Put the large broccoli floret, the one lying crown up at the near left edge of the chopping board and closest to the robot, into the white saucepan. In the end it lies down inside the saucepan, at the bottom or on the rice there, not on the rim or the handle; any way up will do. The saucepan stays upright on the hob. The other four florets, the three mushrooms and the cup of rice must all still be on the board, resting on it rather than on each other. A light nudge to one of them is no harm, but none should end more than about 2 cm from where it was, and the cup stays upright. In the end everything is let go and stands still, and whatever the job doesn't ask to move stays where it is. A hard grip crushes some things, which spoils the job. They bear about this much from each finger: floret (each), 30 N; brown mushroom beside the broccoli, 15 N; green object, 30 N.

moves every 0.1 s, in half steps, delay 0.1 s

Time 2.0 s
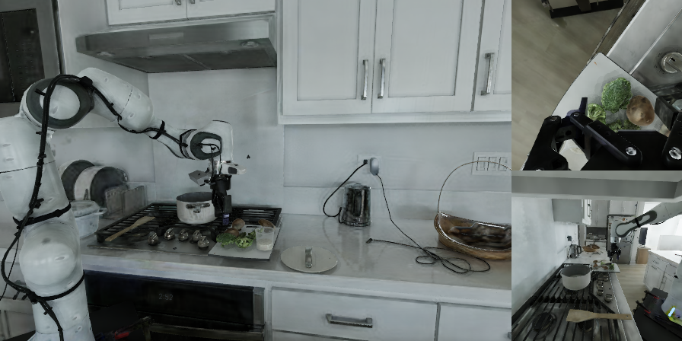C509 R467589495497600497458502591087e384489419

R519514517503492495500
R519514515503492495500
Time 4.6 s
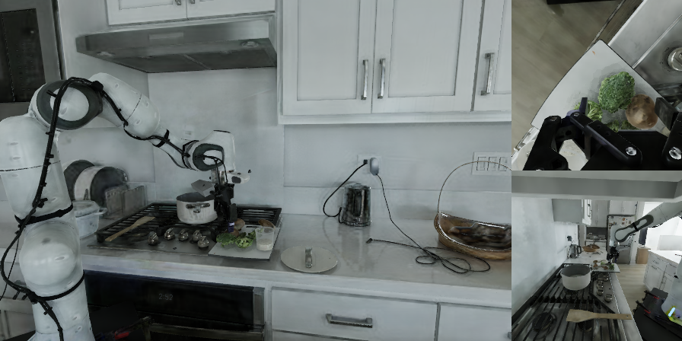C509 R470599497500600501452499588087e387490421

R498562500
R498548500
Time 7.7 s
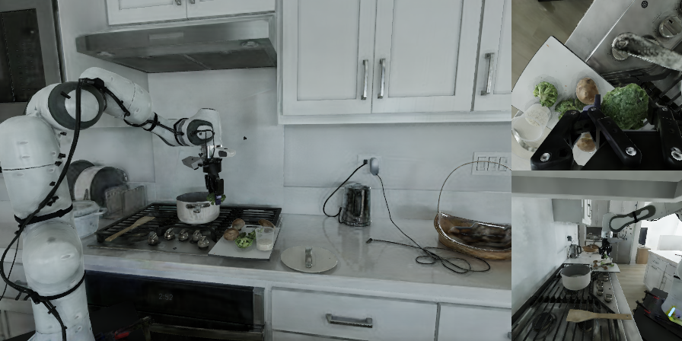C509 R458575523503600501452500588054e386490425

R503490518497500507500
R505496507495500507500
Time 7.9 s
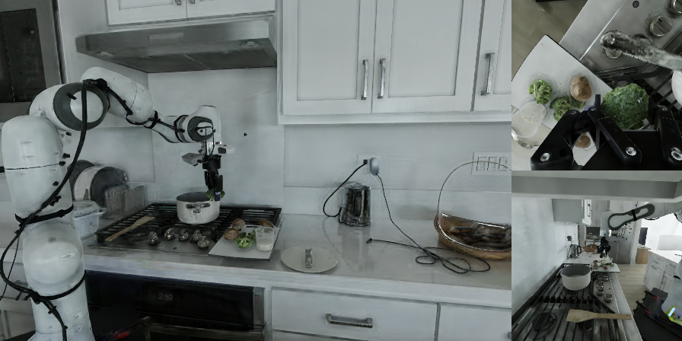C509 R458575525502600502453500588054e387491426

R503494506495498505500
R503492504497498505500
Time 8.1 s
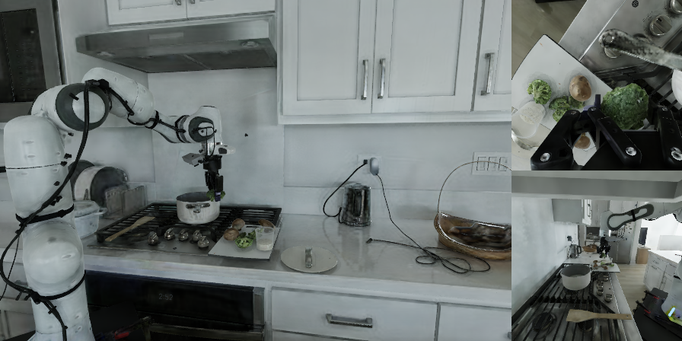C509 R458575525501600501453500588054e388491426

R503492506
R501496504
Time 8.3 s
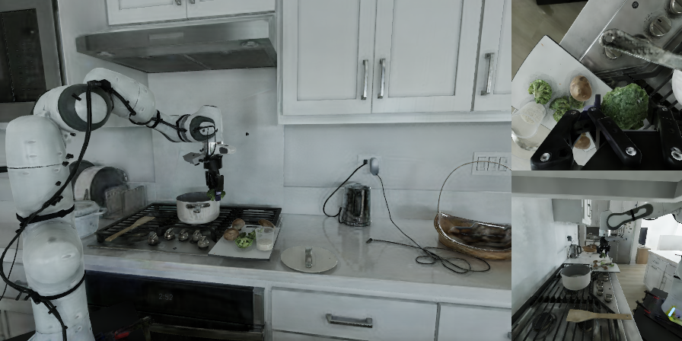C509 R458574525501600500453500588054e389491427

hold
hold
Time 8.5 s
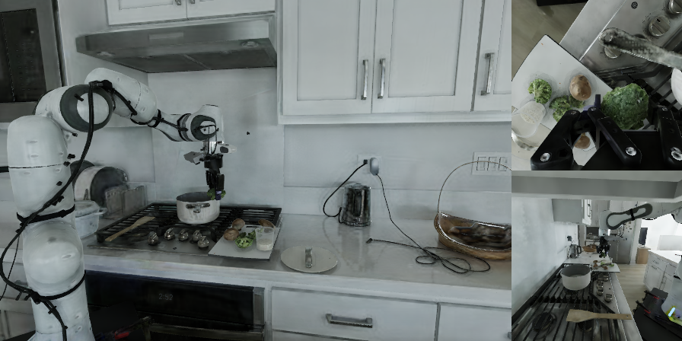C509 R458574525500600500453500588054e389491427

hold
hold
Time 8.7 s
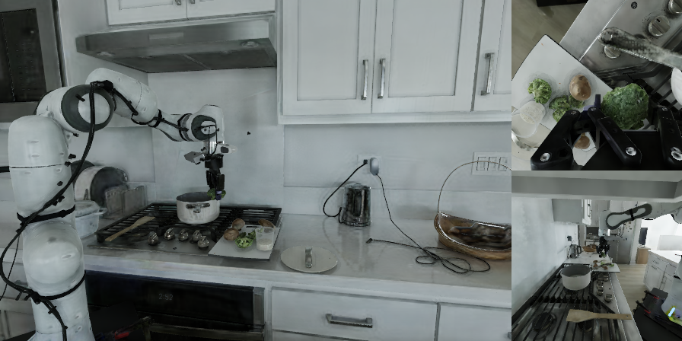C509 R458574525500600500453500588054e390491427

hold
R484498525
R471498550
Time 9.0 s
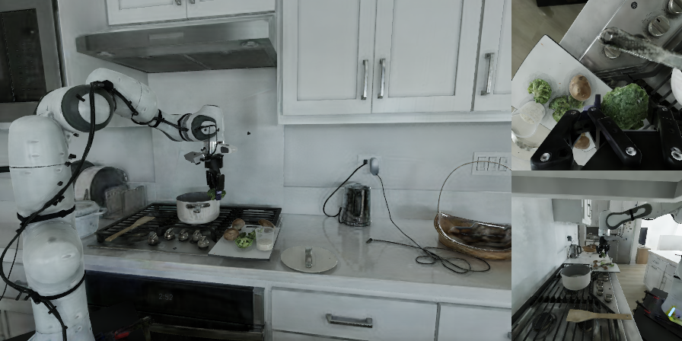C509 R458574526500600500452500588054e390492428

R469500553
R466502566
